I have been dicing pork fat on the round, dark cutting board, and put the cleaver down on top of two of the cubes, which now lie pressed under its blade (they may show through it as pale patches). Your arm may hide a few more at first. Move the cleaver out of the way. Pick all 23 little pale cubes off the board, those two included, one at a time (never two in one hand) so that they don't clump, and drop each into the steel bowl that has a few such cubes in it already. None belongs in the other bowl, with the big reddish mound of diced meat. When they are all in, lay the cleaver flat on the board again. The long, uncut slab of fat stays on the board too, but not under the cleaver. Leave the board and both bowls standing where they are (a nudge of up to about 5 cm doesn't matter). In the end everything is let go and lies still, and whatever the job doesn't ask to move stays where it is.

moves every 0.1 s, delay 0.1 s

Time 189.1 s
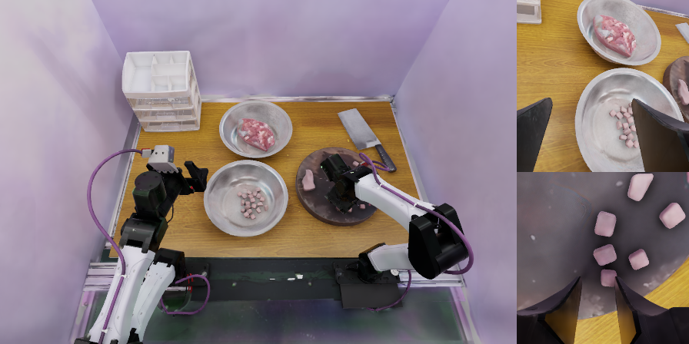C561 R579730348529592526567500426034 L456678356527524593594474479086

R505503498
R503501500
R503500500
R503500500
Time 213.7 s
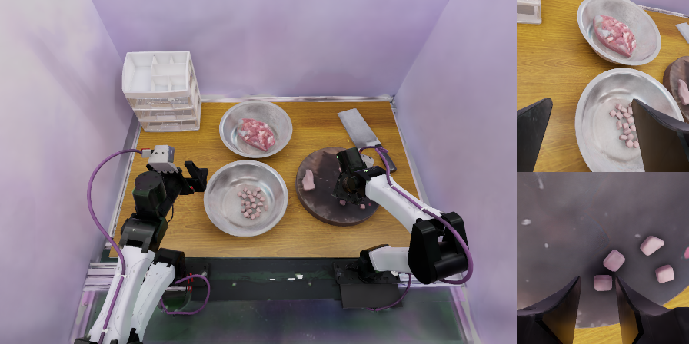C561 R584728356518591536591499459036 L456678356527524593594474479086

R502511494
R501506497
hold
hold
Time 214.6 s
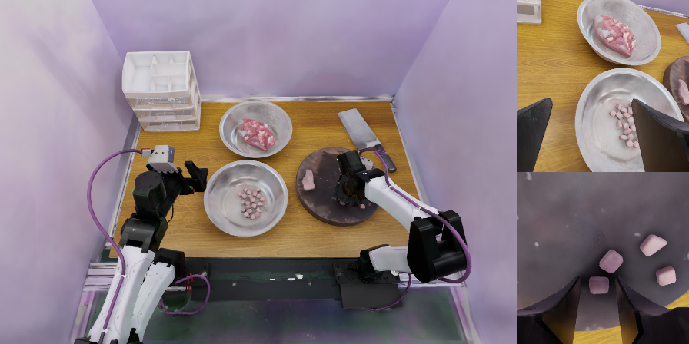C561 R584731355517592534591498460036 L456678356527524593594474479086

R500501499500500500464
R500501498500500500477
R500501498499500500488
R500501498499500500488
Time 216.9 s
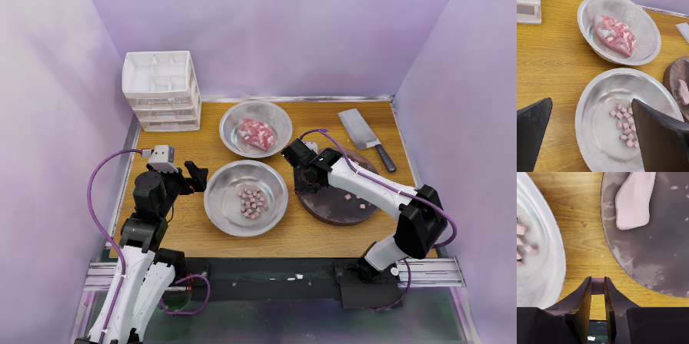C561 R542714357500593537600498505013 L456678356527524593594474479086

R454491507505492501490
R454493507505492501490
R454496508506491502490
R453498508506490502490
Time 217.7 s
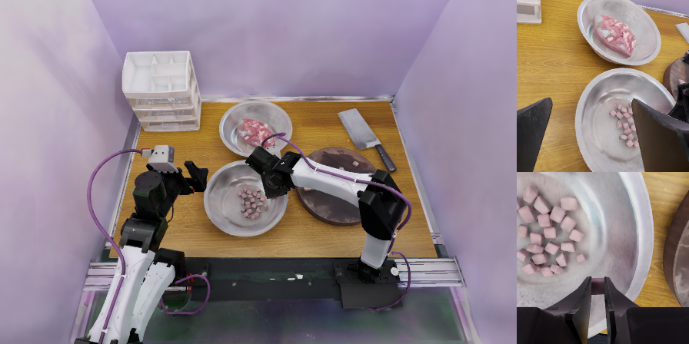C561 R519722358494593537597496524013 L456678356527524593594474479086

R471500507506492504490
R470502507506492504490
R474500505505493504490
R478499504504493504490
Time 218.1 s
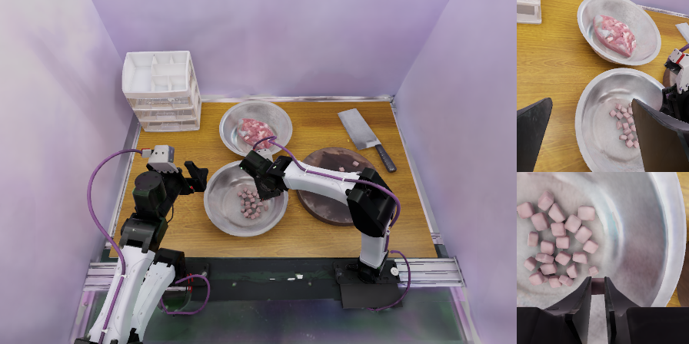C561 R514727359492592538595496530013 L456678356527524593594474479086

R481497504504494504490
R483499503504494504490
R485502500503494503490
R487504499502495502490
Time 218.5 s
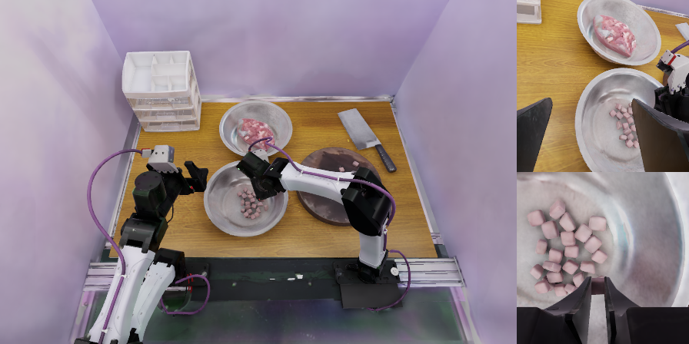C561 R510728361489591540594498533013 L456678356527524593594474479086

R488505497501495501490
R489506496501495501490
R489505496501495501490
R491502495501495501490
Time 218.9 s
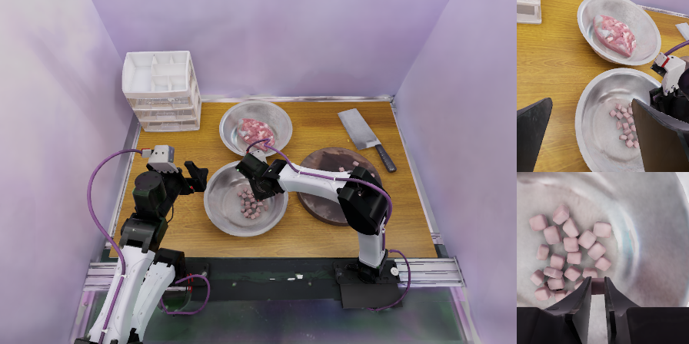C561 R509731361487591540594498535013 L456678356527524593594474479086

R491499496501496501490
R492497496501497501490
R492497496501497501490
R492497496501497501490
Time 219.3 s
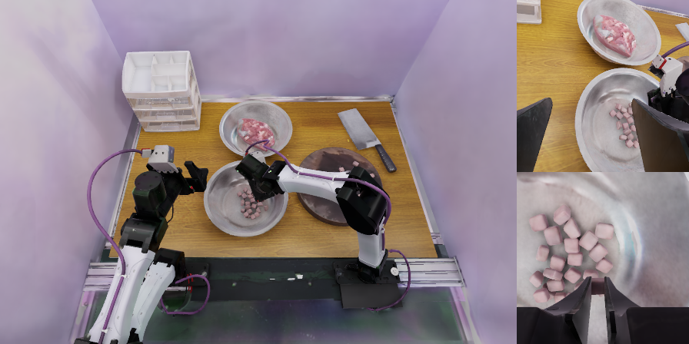C561 R509731361487591540593498537013 L456678356527524593594474479086

R492497496501497501490
R493497496
R495498498
R497498500
R499498502
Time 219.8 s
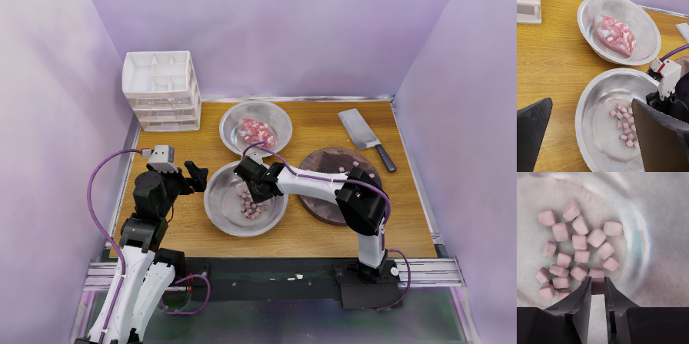C561 R507731360485591540592498539013 L456678356527524593594474479086

R499498502
R499498502
R499498502
R499498502
R499498501
R499498501
R499498501
R499498501
R499498501
R499498501
R499498501
R499498501
R499498501
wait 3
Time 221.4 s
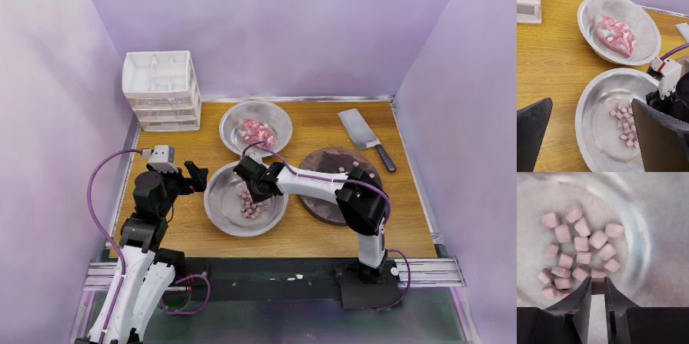C561 R506731360485590540592498539013 L456678356527524593594474479086

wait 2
R501501500500500500523
R501501500500500500523
R501501500500500500521
hold
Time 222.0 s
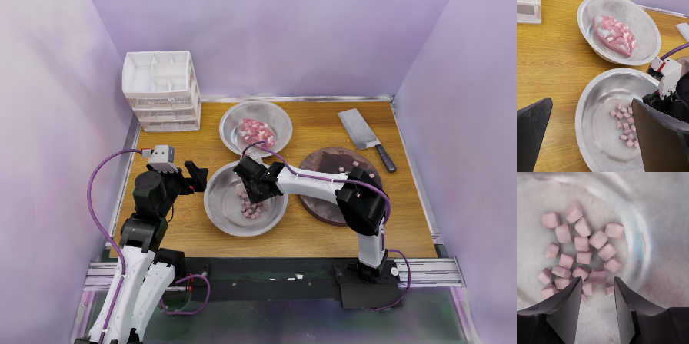C561 R506731360485590540592498539034 L456678356527524593594474479086

hold
hold
hold
R506489499
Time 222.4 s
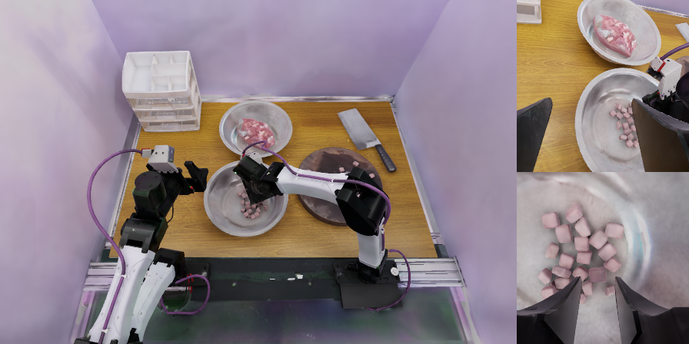C561 R506731360485590540592498539035 L456678356527524593594474479086

R511477499
R521465499499499499500
R529453499
R537450502
R541453502500499500500
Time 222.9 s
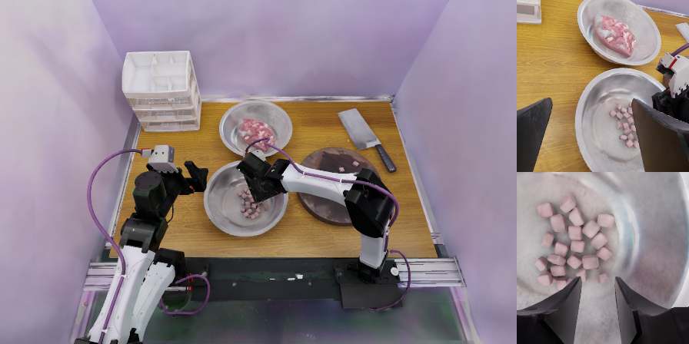C561 R511725359485591539592498540035 L456678356527524593594474479086

R545464500
R549475496497497497500
R553487493496497496500
R556494491495497495500
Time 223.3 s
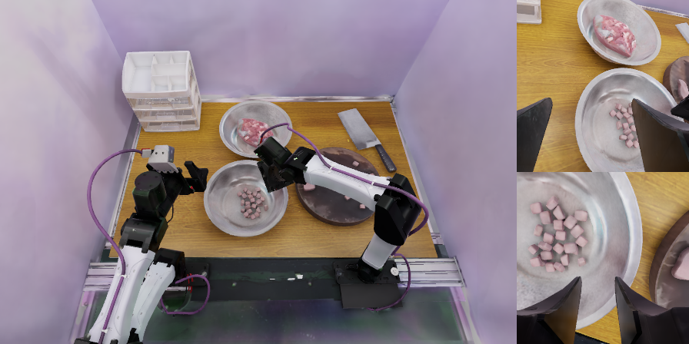C561 R521711362482589542592501539035 L456678356527524593594474479086

R555498491496496495500
R554499491496496496500
R552501492497496497500
R552504491496496497500
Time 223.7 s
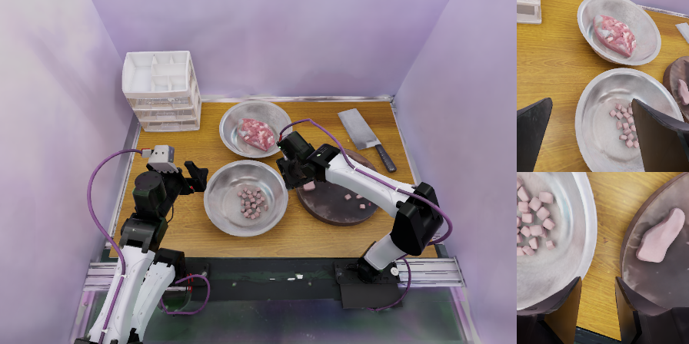C561 R536709363483590540592500540035 L456678356527524593594474479086

R551508491496496497500
R550510491496495497500
R548512491496495498500
R547513492497494498500
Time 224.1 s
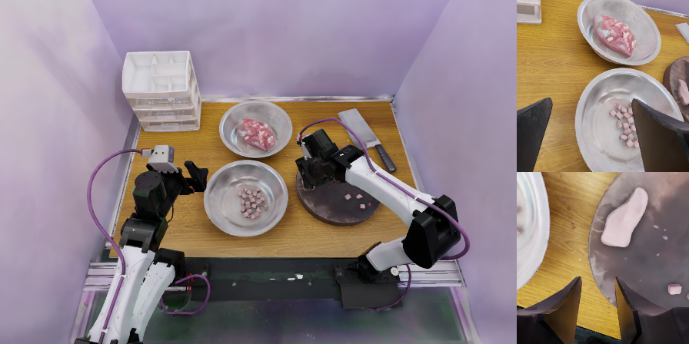C561 R549710363484591539592499540035 L456678356527524593594474479086

R545514492497494499500
R543516493498494499500
R541517494498494500500
R539518496499494500500
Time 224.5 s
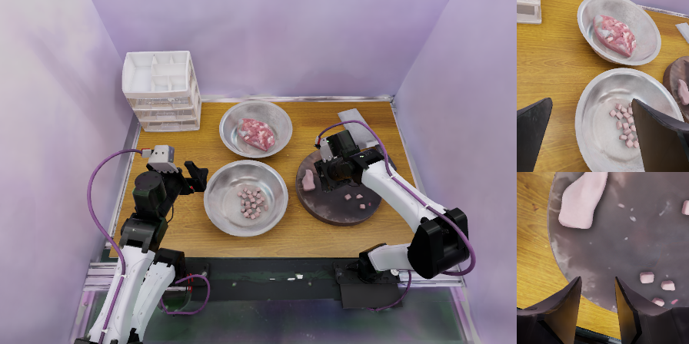C561 R566714362486592536592499540035 L456678356527524593594474479086

R538520497499493500500
R535521497500493501500
R523516497500493501500
R517516497501494501500
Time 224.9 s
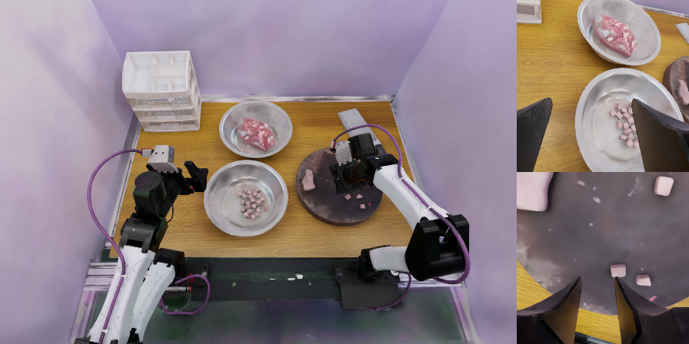C561 R579720362486593534591499541035 L456678356527524593594474479086

R512516499501494502500
R512518498501496502500
R512517497500497502500
R506517497500497501500
